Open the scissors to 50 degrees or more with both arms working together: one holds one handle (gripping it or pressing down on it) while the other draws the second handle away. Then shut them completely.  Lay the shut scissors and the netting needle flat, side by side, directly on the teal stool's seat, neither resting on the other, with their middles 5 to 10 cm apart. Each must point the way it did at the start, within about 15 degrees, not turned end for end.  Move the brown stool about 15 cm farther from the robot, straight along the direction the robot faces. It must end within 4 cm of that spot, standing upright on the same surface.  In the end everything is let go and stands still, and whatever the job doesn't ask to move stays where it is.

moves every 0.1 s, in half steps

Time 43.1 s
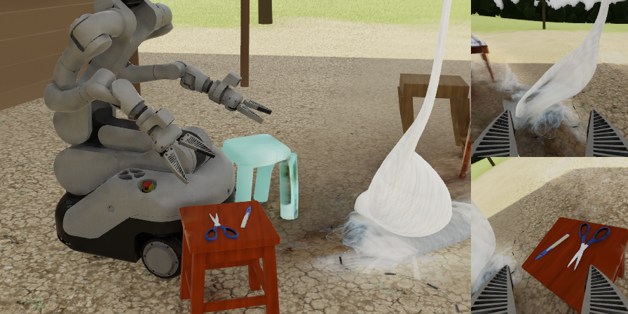C520 R470654636572563473441538429119e357614709 L529646754587540470467501406119e378604812

R503512485499504502500e510506497
R515542446495516506500e536522492
R536570404488528513500e569540484
R557580385481532519500e596550474
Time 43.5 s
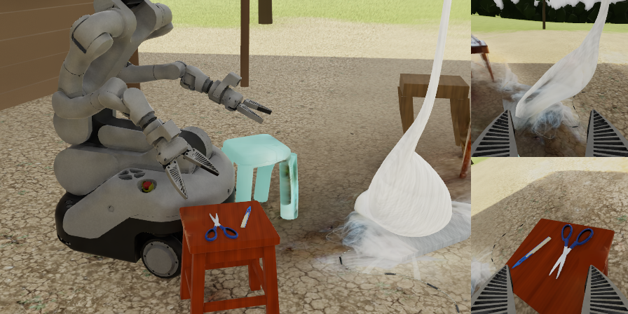C520 R472664625564567463431530435119e363617708 L529646754587540470467501406119e378604812

R575564389475532521500e614550470
R588530401467528521500e618540468
R590490418465524517500e610528469
R578462438467518511500e592518473
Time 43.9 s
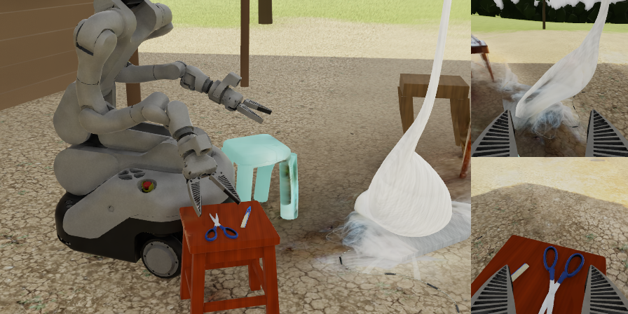C520 R486673605542565437415504448119e385625702 L529646754587540470467501406119e378604812

R554460463476510505500e559508484
R528478486492504501500e527504490
R511492496
R506498499
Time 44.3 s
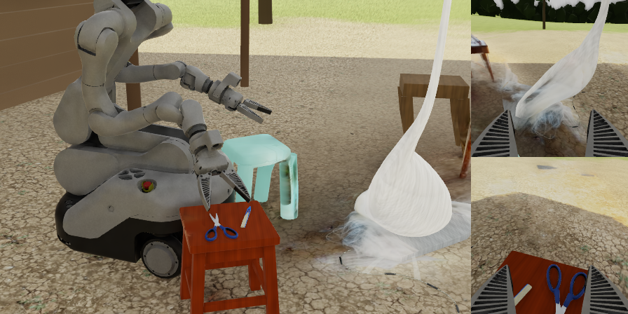C520 R493668600537559429412497452119e392626700 L529646754587540470467501406119e378604812

R502500501
hold
hold
hold
hold
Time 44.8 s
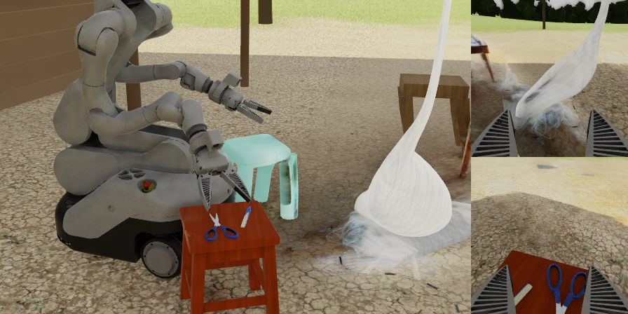C520 R493668600537559429413497452119e393626700 L529646754587540470467501406119e378604812

R502510494500500500460
R506520489500500500460
R507520488498500499460
R507520488498500499460
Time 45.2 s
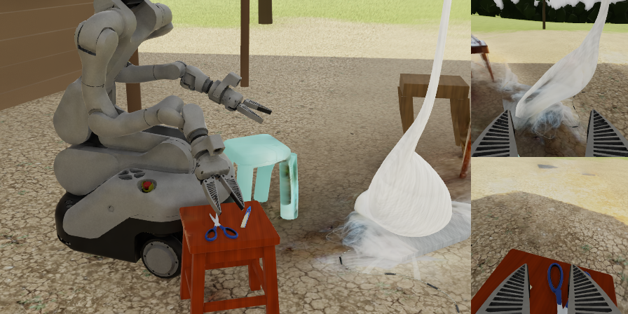C520 R494672599538559429413497451053e393627698 L529646754587540470467501406119e378604812

R505522486500500500460
R505520484500500500475
R507516488498500499491
R506514489
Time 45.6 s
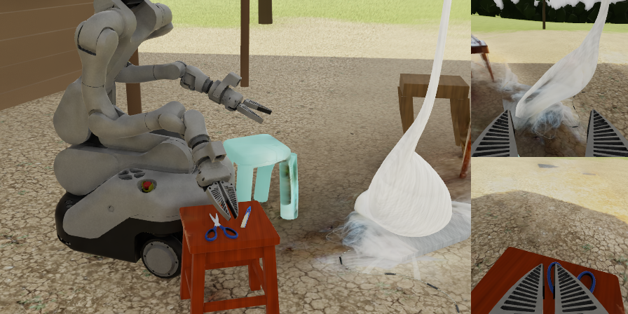C520 R495676597538559429413497451015e393627697 L529646754587540470467501406119e378604812

R504510491
R503508490
R503510490
R502510491
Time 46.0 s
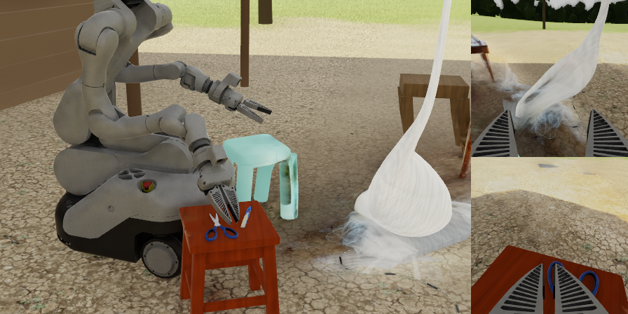C520 R496678596538559429413497451015e393628696 L529646754587540470467501406119e378604812

R502510491
R502508491
R502506491
R502506491
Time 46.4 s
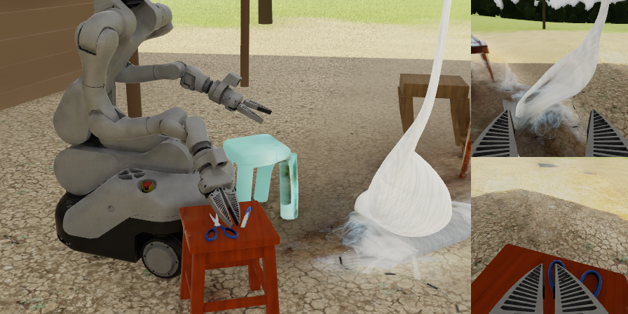C520 R496680596538559429413497451015e394628695 L529646754587540470467501406119e378604812

R502506491
R502506491
R502506491
R500504490
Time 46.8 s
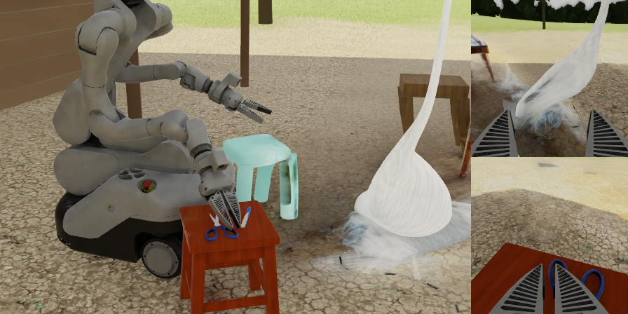C520 R497682595538559429413497451015e394628695 L529646754587540470467501406119e378604812

R499504492
R500504493
R500506493
R500504493
